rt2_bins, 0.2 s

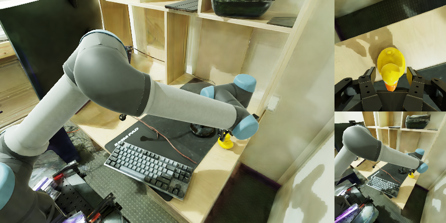R 699 -371 59, 0 0 -100, -94 35 0, 55. Camera 106 -467 668, 61 45 -65, 60 -80 0

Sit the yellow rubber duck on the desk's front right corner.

0 128 128 123 127 128 127 105
